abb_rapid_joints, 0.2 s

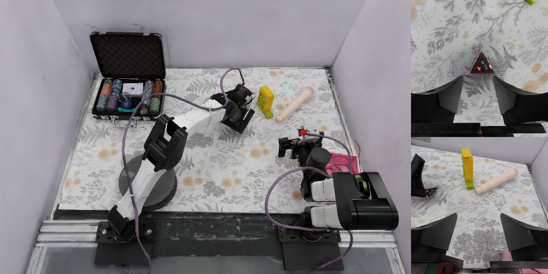R joints 0 77 2 66 -7 -6, 320 -290 95, 98 11 -15, 13 -99 9, 91. L joints -44 140 119 -39 -5 -8, 415 -79 38, 42 -28 -86, -57 -82 -1, 65. Camera -181 22 943, 51 1 -86, 0 -100 -2
T_ROB_R: MoveAbsJ [-0.3,77.4,2.5,66.1,-6.9,-5.6], vmax, fine, tool0;
T_ROB_R: g_MoveTo 91.0;
T_ROB_L: MoveAbsJ [-43.9,140.0,118.9,-39.0,-5.3,-7.7], vmax, fine, tool0;
T_ROB_L: g_MoveTo 64.7;

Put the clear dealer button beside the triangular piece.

T_ROB_L: MoveAbsJ [-38.4,128.2,112.1,-39.4,-1.4,1.6], vmax, fine, tool0;
T_ROB_L: g_MoveTo 61.6;
